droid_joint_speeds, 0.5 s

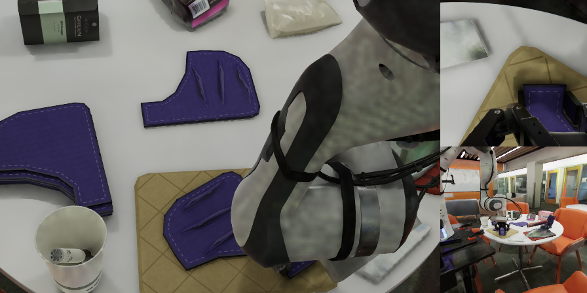R joints -3 39 1 -140 -7 179 -30, 441 -4 19, 0 0 -100, -56 83 0, 49. Camera -14 191 871, 60 -9 -79, -5 -100 8

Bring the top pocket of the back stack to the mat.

[0.00, 0.00, 0.00, 0.00, -0.01, 0.00, 0.01, 0.90]
